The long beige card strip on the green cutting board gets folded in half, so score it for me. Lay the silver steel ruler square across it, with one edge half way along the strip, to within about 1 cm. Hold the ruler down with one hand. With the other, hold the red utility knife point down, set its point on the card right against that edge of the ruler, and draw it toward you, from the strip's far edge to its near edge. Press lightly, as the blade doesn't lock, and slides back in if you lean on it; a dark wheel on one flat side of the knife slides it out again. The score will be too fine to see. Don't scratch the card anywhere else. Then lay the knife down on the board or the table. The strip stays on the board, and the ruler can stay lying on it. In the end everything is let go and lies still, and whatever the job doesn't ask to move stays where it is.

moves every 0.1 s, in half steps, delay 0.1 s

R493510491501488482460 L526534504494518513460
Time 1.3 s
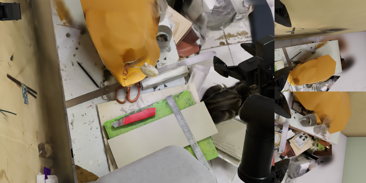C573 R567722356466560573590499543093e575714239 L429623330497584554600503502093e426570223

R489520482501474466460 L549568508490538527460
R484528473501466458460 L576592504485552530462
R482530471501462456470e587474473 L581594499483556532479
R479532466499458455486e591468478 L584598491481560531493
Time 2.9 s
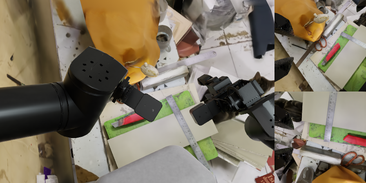C573 R552744329481591536451459577043e622685242 L479696317498597525445520419050e425586257

R487530457495438471500 L535612457486596512500
R487528457494440475500 L528610466489594508500
R487528455492440476500 L524608474493592507500e511572558
R488526458491440478500 L519604483497592504500e509578556
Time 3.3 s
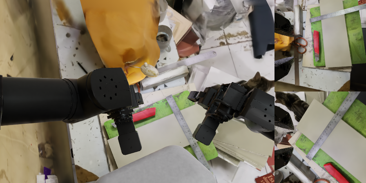C573 R548751318487596523415477547043e624679250 L488718308504599517403508476050e429595267

R486524459493442481500 L523604485498592500500
R484522461492444485500 L515600494502588500500
R484522461490444486500 L510598500504586501500
R488522464490446488500 L505594507506582499500e511578532
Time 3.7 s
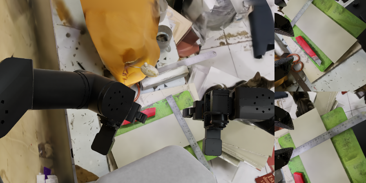C573 R546756308493599513400492506043e620681257 L493738307513598512410507544050e434609277

R486520463491448491500 L502592512511578498500e498582528
R489518466491452491500 L504586515511570494500
R487518466491456493500 L499582516511568494500
R493510483494476497500 L494550509507538497500
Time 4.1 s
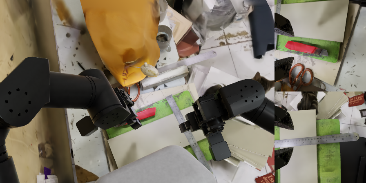C573 R544761299499600503407500464043e614684264 L495758310523597510457501590050e436624283

R497502495498494500500 L494518499500508502500e493518503
hold
L506498503
hold
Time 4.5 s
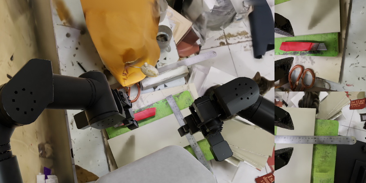C573 R543762298499600501409500458043e612685266 L494762311524597508467500594050e436629284

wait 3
R500514500500500500493 L502508500
R498526500500500500493 L504516501502498498500
R497540495500498500494 L508526501e486542502
R495548493 L508534499500498500500e484552501
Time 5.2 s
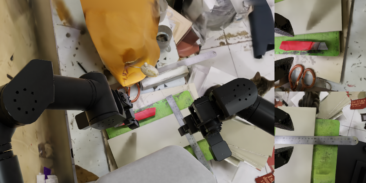C573 R543765298499600502410500457038e611685266 L494764312524597510466499594050e436631284

R497542491 L514532500
R499534494 L514528498
R501522496 L510522502500498500500
R499514496 L508518501e484540497
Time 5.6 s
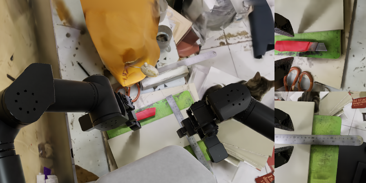C573 R543772298499600502410500457036e609688264 L496770312525596510465499594050e435639284

R498510498 L506516501e477544494
R498508498 L510514500
R499506496500500500494 L508508499500500498488
R499504496500500500494 L502504500500500498488
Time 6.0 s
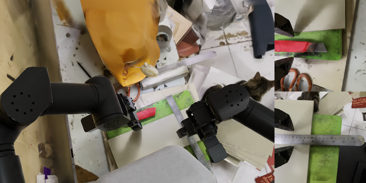C573 R543774298499600502410500457036e609689264 L497773312524597510465499594049e433645284

R498502498498500500491 L502502500500500500479e483520495
R498500498500500500494 L500502498500500500485e481524493
R498500500500500500481 L507498497498498498475
R500502498500500500483 L504498499500500498481
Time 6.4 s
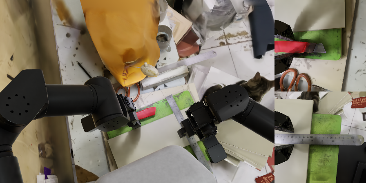C573 R542774297499600502410500457027e609689264 L497774312524596510464499593030e431648283

R500502500500500500485 L500500502500500500482
R500502500500500500486 L498500500500500500482e490514496
R500500500500500500486 Le490514496
hold
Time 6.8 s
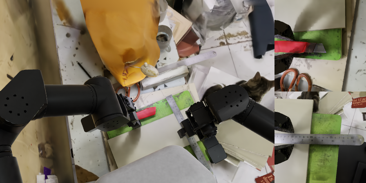C573 R542774297499600502410500457026e609689264 L497774312525596510465499594030e430649283

hold
hold
hold
hold
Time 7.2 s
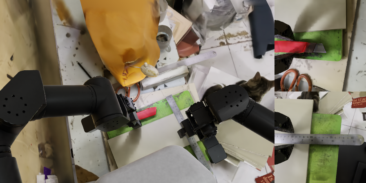C573 R542774297499600502410500457026e609689264 L497774312525596510465499593030e430649283

hold
hold
R500488500 L494496499
R500476500 L488492496
R483470495 L479492495500502502490
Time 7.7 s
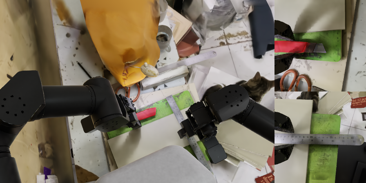C573 R542773297499600501410500457026e609689264 L497773311525596510465500594030e429649282

R467470493502502500490 L471494491500504502490
R444482481500504502490 L465498488500506500490e465500488
R433494475 L466500486500508500490e464502486
R429498473500504502490 L472500485
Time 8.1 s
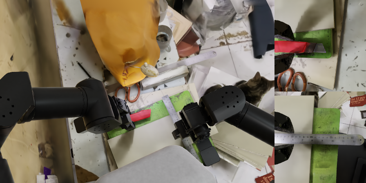C573 R535769295500600502409501460026e606691265 L491773310525596509468499595030e424648281

R431498473 L480500487500504500490
R443500475500502502490e473510516 L483502493
R453502478e481502519 L486502496
R469504489 L490504496
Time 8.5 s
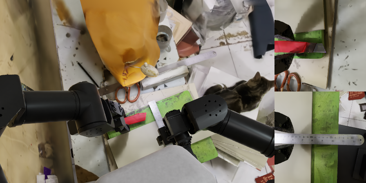C573 R523770289499600501407500463026e599696266 L487773307525596509470499596030e420648279

R473508492 L490506496
R486506498 L494504499
R494500499 L496502497
hold
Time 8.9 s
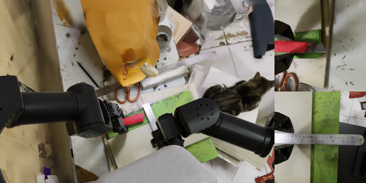C573 R519771288499600501407500462026e596697267 L486774307525596509471499596030e419648279

Re503492509
Re503492509
R502496502
hold
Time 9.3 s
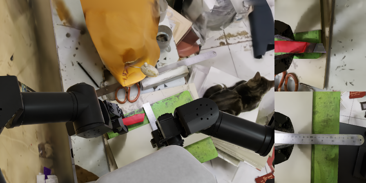C573 R519771288499600501407500462026e597696268 L486774307525596509471499596030e419648279

hold
hold
hold
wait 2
R500508500 L500500502500502500517
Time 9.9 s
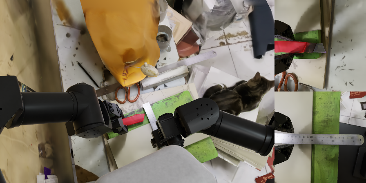C573 R519770288499600502408500462026e597696268 L486774307525596509471499596030e419648279

R500516500 L500500502500502500517
R502518500 L500500502500500500514
R501514496 L500500500500500500506
R499508496500500500514e502492511 L500484500
